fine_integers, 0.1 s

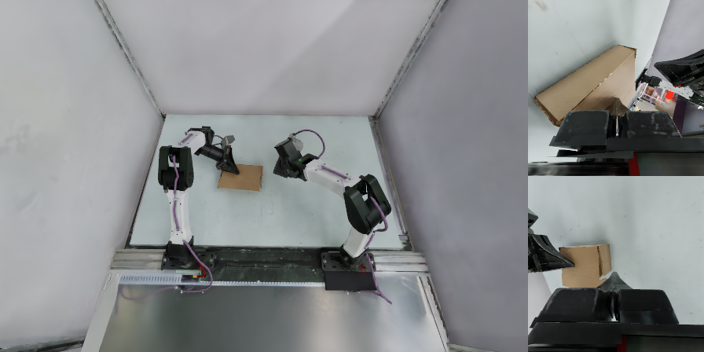R 353 -37 109, 58 25 -78, -14 -91 -39, 0. L 375 140 71, -11 -82 -56, -7 -56 83, 0. Camera -179 2 985, 50 2 -87, 1 -100 -1
35303,-3686,10942,-26503,3640,-8164,0,37538,14023,7121,21675,-1412,-833,0

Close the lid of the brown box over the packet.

34853,-3413,10917,-26443,3472,-8053,0,37329,14042,6347,21671,-1217,-973,0
